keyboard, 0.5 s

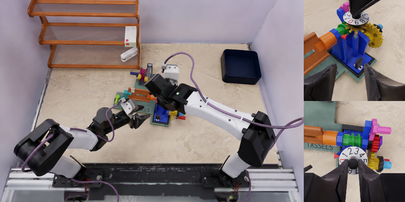R 67 792 454, 3 71 70, 100 1 -5, 16. L -22 840 412, 85 9 52, 53 1 -85, 46. Camera 966, 1 88 48, 100 -1 0

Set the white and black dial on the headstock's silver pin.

R> f14 s1 x16 L> x1
